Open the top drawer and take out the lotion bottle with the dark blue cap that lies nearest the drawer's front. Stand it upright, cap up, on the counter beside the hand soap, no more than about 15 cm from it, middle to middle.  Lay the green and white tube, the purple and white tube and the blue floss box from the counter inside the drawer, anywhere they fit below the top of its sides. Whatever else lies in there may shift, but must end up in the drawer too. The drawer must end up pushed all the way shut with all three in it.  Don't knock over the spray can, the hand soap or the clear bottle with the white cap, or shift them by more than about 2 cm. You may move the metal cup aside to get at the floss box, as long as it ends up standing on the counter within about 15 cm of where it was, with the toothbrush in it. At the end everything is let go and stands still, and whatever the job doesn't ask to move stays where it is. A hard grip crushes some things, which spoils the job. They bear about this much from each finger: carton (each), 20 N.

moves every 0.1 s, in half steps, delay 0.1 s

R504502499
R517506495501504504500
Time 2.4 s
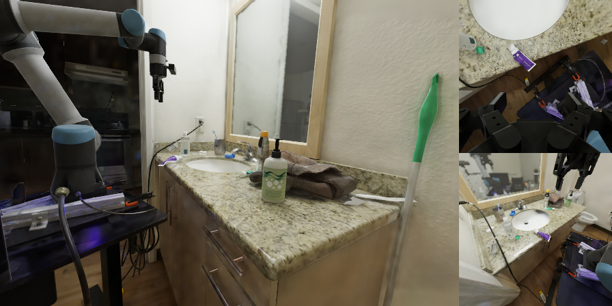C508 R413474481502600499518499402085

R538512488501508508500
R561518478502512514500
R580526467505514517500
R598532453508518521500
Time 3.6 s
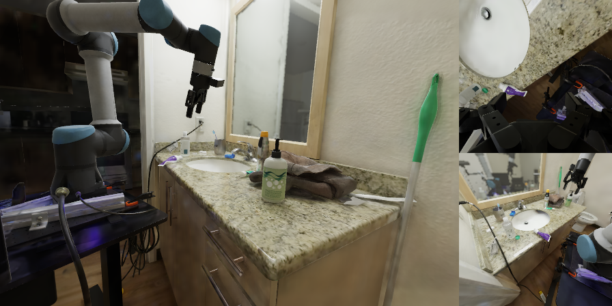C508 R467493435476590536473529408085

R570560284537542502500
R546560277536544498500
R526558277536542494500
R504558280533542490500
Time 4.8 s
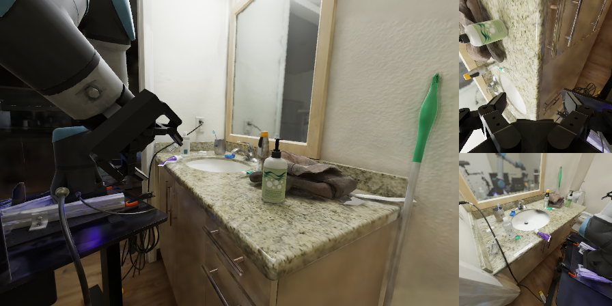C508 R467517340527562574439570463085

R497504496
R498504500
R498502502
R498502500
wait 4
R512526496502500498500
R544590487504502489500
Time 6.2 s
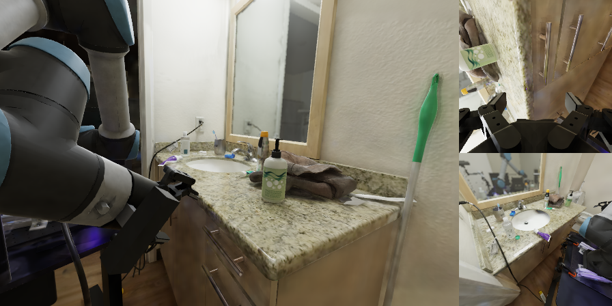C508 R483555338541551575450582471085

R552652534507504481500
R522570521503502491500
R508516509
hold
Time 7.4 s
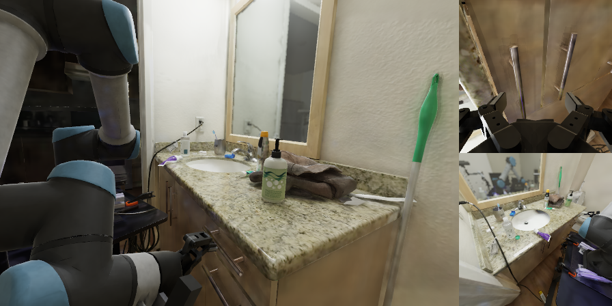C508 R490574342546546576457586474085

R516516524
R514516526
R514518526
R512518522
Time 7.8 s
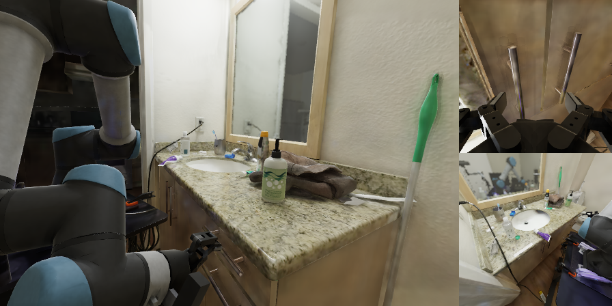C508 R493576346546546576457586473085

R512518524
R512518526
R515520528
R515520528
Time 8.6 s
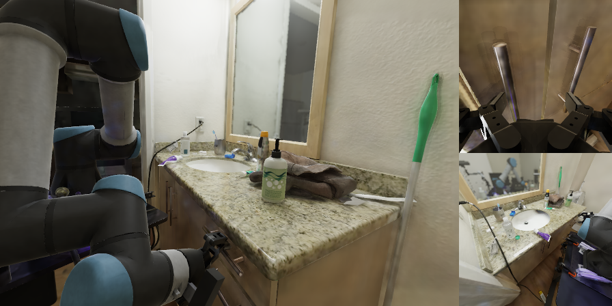C508 R498581354546546576457586473085

R489504496497500509500
R480502487492500515500
R474498480489500522500
R481498483492502515500
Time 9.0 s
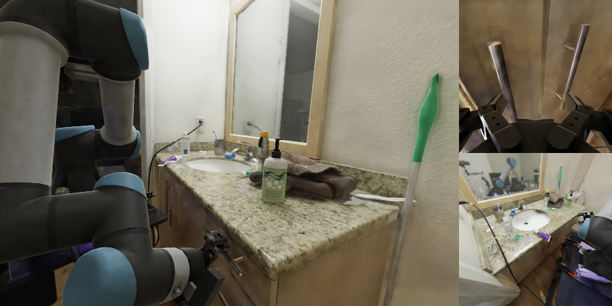C508 R495582352542553574451582470085

R479496483489502520500
R475494484484500527500
R479494485486500525500
R480494487486498525500
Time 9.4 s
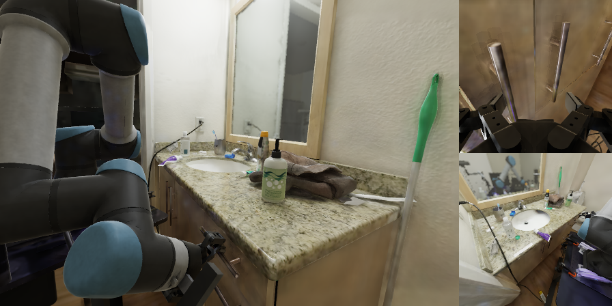C508 R492581350534564569439571464085

R477494486486498529500
R469494483484498535500
R469494483486498535500
R471496486488498526500
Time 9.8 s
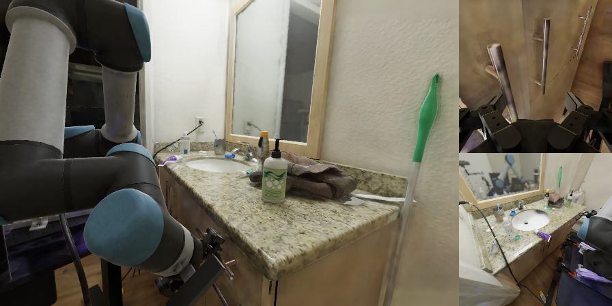C508 R487580347520575563428555458085

R473496484495496519494
R471496485500496512494
R470496481502496510494
R466500481501498508500
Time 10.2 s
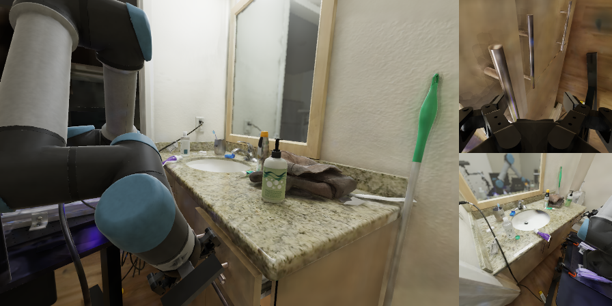C508 R483579345512578562424547455079

R468498479501498508500
R468498479502498510500
R475498484501498508500
R473500484503498506491
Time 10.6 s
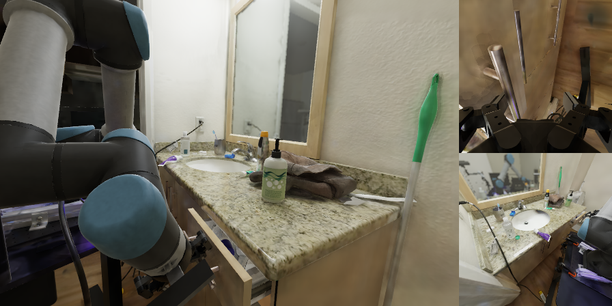C508 R478578342506578563422543454079

R471500483505498503491
R468498479507496505491
R466500479507496505500
R468500481507498505500
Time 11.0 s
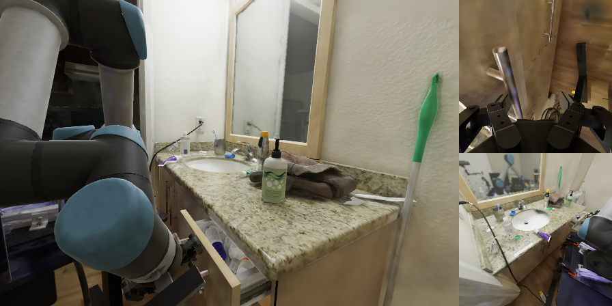C508 R473577339503576565422543454070

R466502479505498503500
R468502481505498503500
R468502481505498503500
R471502483507498505490
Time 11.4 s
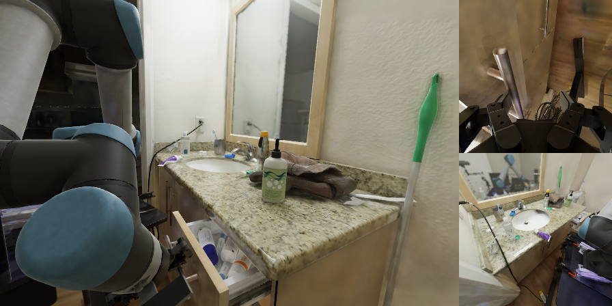C508 R468577336500574567422542454070

R468502481507496505490
R468502479507496503490
R466502479507496503500
R466502481509498503500
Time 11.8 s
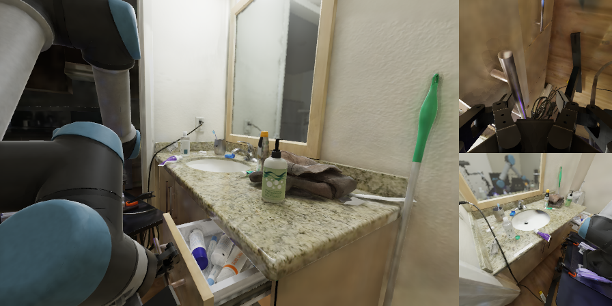C508 R463576333497571570422543453060

R466502481509498505500
R466502481509498503500
R470502481507496503500
R468504481507496503492
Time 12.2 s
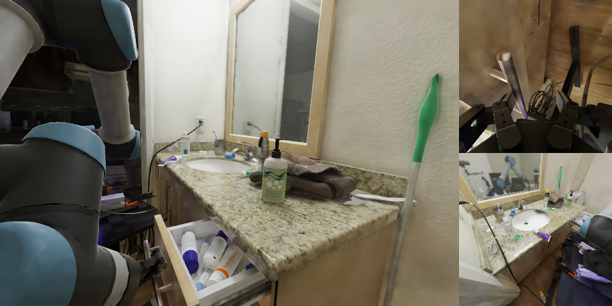C508 R458576330494568573423543454060

R468504481507498503492
R466504481507498503492
R466502481506498501500
R466502481507496503500
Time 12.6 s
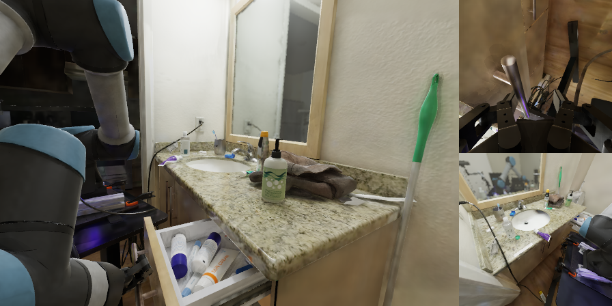C508 R454575327492565575423544454052

R466502481506498501500
R466504481507498503500
R469504483506498501500
R469504483507498503493
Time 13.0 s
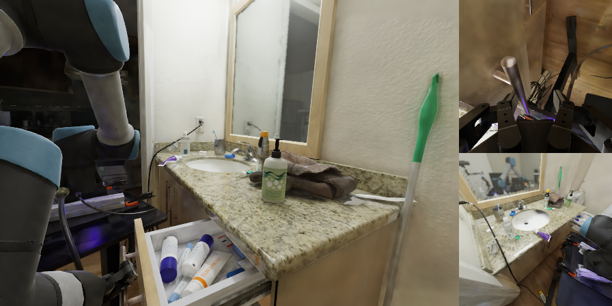C508 R448575324490562578423545454052

R469504483506498501493
R466502481506498501493
R466504481506496501500
R466504481507496503500
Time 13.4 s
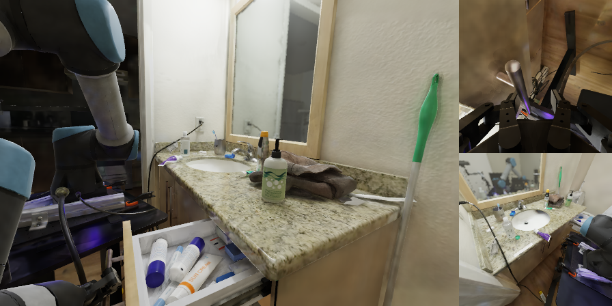C508 R443575321488560579424546454045

R466504481507498503500
R466504481506498501500
R469504483506498501500
R466458481490502500500
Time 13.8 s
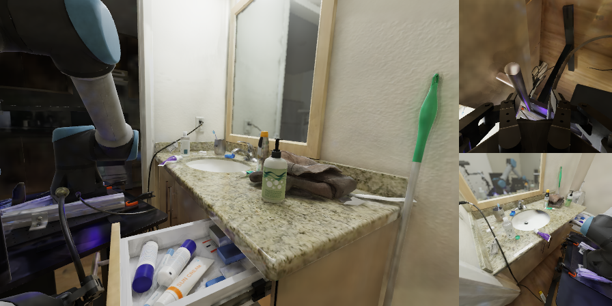C508 R438575318486557581424547454045

R464414478471508499500
R474392490459510497500
R490404502457510499500
R510426525457510499500
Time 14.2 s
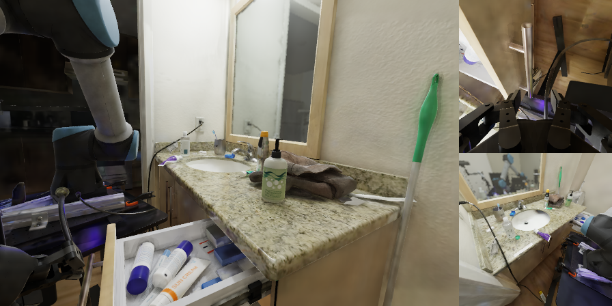C508 R434559316491573568422537449045

R524440537455510499500
R534452549455510497500
R536452549455510497500
R537454551457510497500
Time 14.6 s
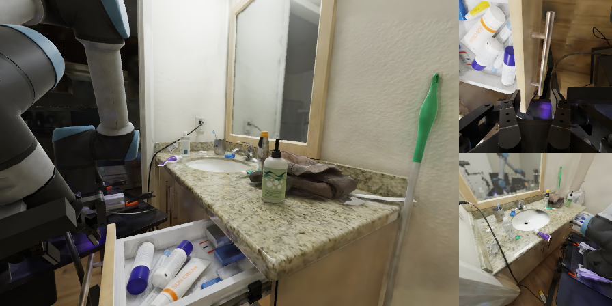C508 R440549324495589545419523446045

R539452550457510497500
R537454551457510497500
R537452551455510497500
R537452551455510499500
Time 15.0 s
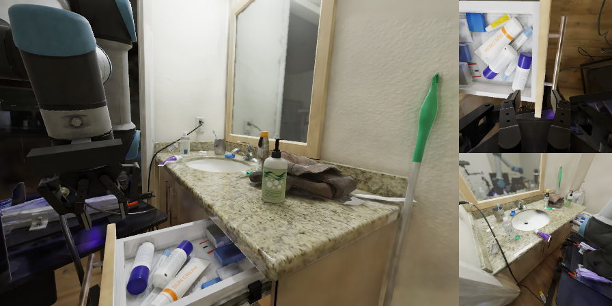C508 R447540333499598519416509446045

R537452551455510499500
R522470533473506498500
R509488515490502500500
hold
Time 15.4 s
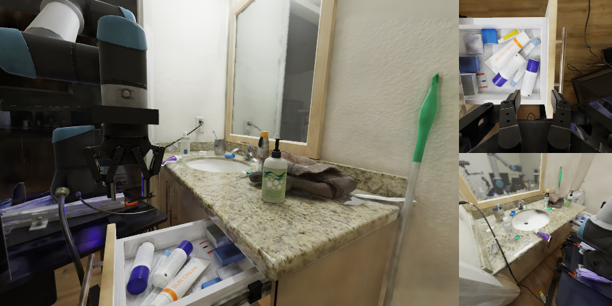C508 R451534339500600500414500449045

hold
hold
hold
R501516504503504504500
R507548517510514513500
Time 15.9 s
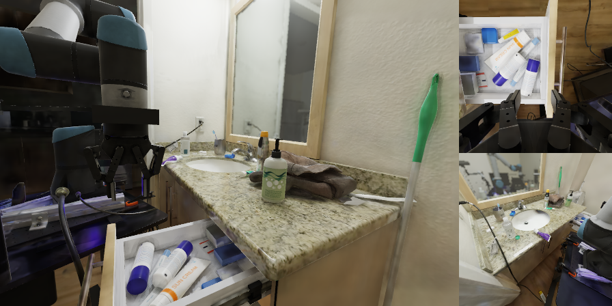C508 R451535339499600500414499449045

R514590536516526526500
R517620552520534537500
R512628561517536542500
R505614556513530540500
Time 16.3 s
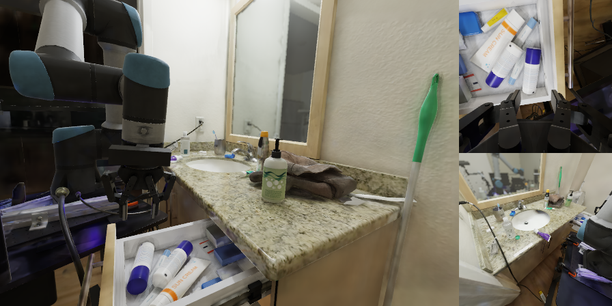C508 R454554347481597513407486466045

R501578540507520529500
R499536520504508513500
R501510506
hold
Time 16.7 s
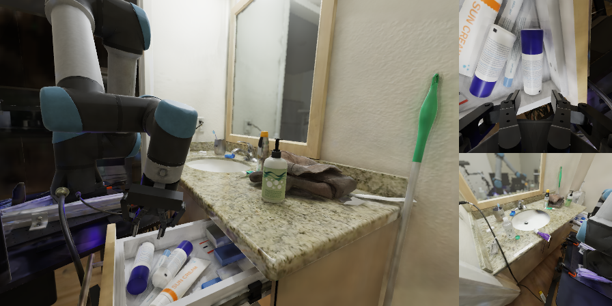C508 R454563353470594518407476473045

hold
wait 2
R496512501
R494522501
R490532504
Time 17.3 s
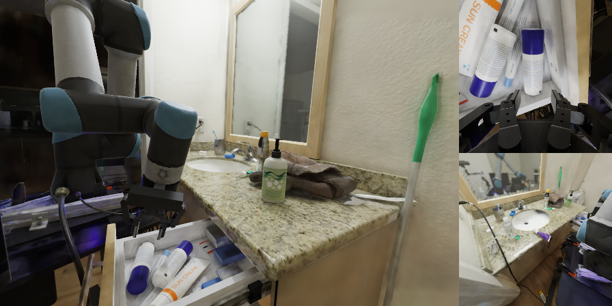C508 R453565353470594518407476473045

R490532504
R488534504
R490530502
R492528501
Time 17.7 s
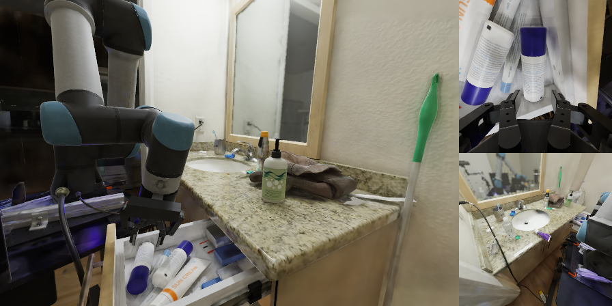C508 R452570353471594518407476473045

R494524501
R496524501
R496522501
R496520501
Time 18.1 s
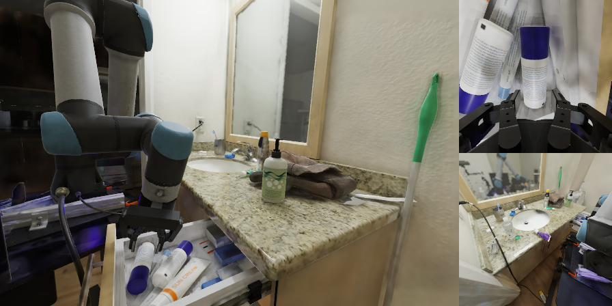C508 R452575353471594518407476473045

R496516501
R496516501
R496516501
R496510501
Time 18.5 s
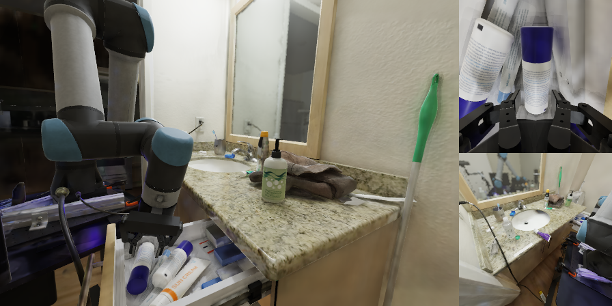C508 R452577354471594518407476473045

R496504501
R496500499500500500460
R498498498500500500460
R498496498500500500460
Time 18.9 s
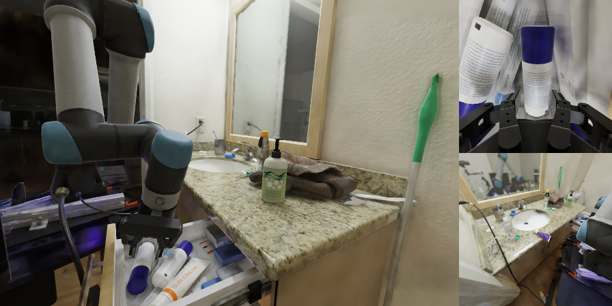C508 R452578353471594518407476473035

R498496498500500500466
R515452495500502502465
R531410491500504502466
R549390516501516506490
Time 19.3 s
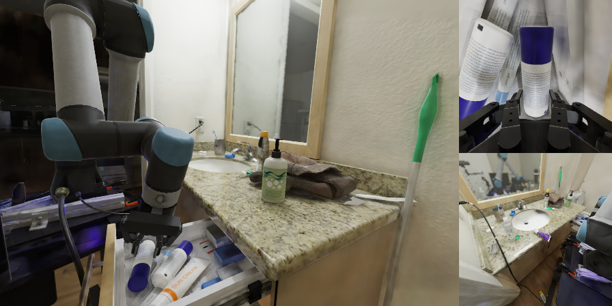C508 R454570353470593519407475474035

R554404544502528510490
R560416569502538514490
R561420573502540514490
R561424575502540514490
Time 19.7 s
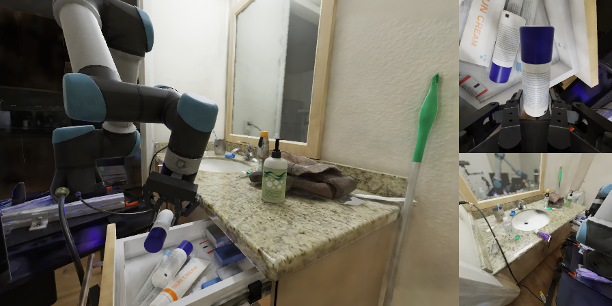C508 R463556361467591526405469490035

R561424575504540513490
R561422575504540513490
R561422575504542513490
R561422575502540514490
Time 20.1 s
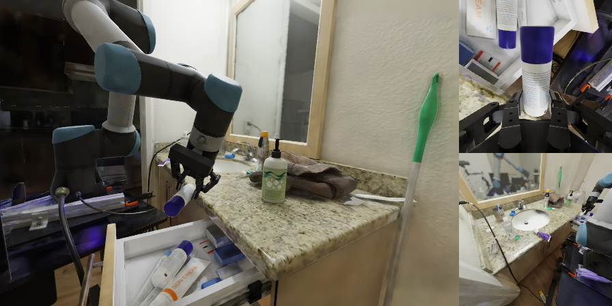C508 R475541377467586538410459516035

R561422575502540514490
R538448548488560524490
R516476522476580538490
R500496502466594550490
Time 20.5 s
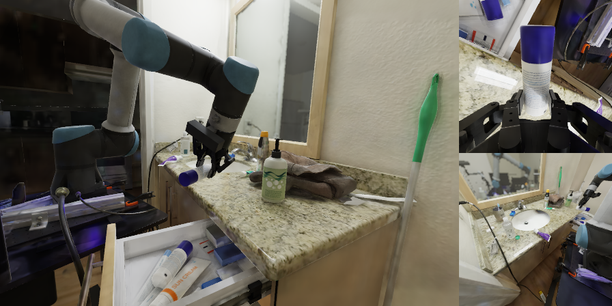C508 R482532386470584545424450542035

R500496500466594550490
R500498500466596550490
R500498500466594550490
R500498500468594550490
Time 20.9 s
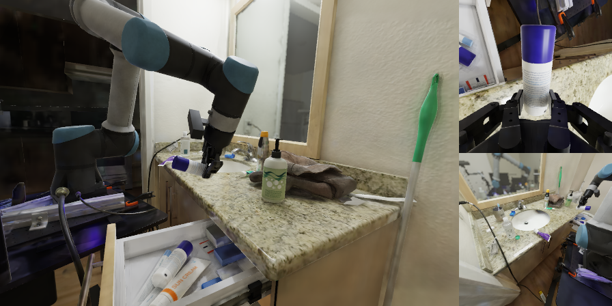C508 R482532386470584545490450586035

R500498500468594550490
R500500500479560532490
R500498500490526514490
hold
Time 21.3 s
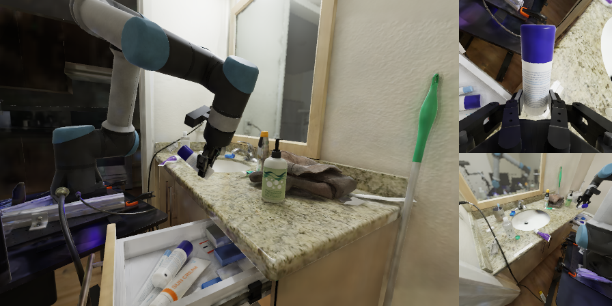C508 R483532386470584545535466587035

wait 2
R502502502502506502490
R515508504511522506490
R532514507523544514490
R552520506533566525490
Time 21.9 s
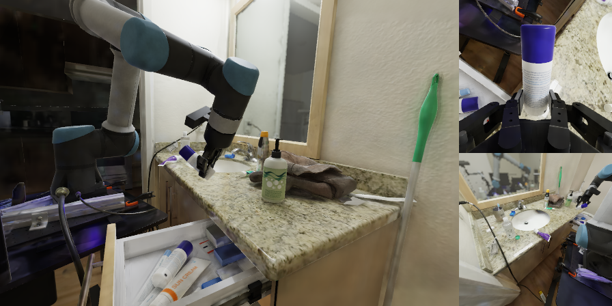C508 R485533387473580554547462580035

R567520499540582536490
R581520485548592545490
R592518467553596552490
R597518447556594556490
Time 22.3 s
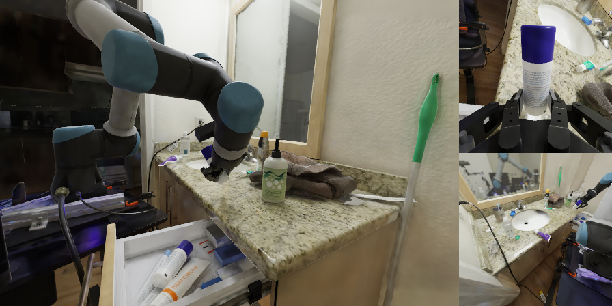C508 R499536385494555583589464530035

R592520432554586554490
R581520426549572549490
R562520431541556538490
R539514451527536526490
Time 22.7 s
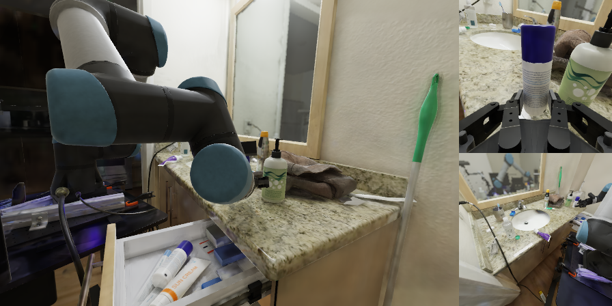C508 R514539373524529593597494477035

R514510477512516512490
R503504493503504504490
hold
hold
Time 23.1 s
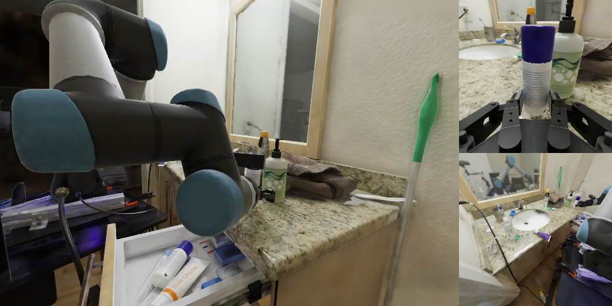C508 R516540371529526592595500470035

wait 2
R500514498
R500526498
R500522500
R500516500
R500514500
